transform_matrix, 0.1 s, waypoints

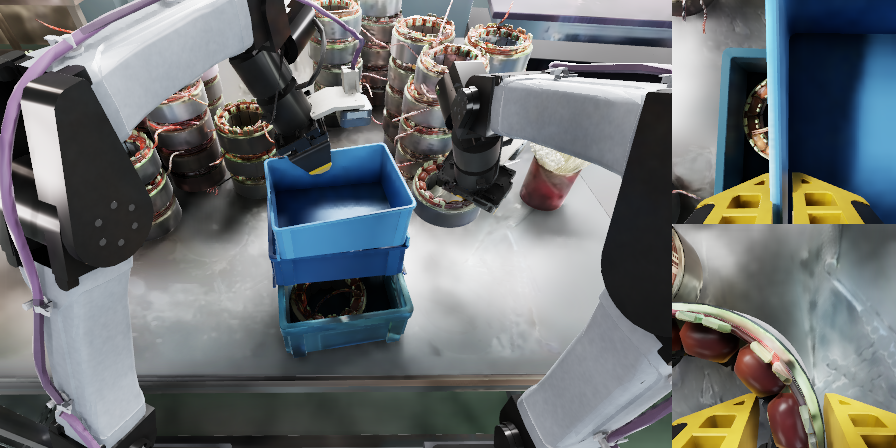R 369 -244 134, 34 -33 -88, -68 -74 1, 28. L 365 6 210, 6 -40 -91, -98 -18 1, 4. Camera -77 -14 556, 68 0 -74, -1 -100 -1
right matrix: 0.653 -0.676 0.341 0.369 -0.591 -0.737 -0.328 -0.244 0.473 0.012 -0.881 0.134; gripper: 0.028
left matrix: 0.171 -0.983 0.064 0.365 -0.896 -0.182 -0.404 0.006 0.409 0.012 -0.912 0.210; gripper: 0.004

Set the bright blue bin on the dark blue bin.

right matrix: 0.653 -0.675 0.343 0.369 -0.590 -0.738 -0.329 -0.244 0.475 0.013 -0.880 0.134; gripper: 0.000
left matrix: 0.185 -0.979 0.081 0.365 -0.899 -0.202 -0.389 0.012 0.398 -0.001 -0.918 0.211; gripper: 0.000
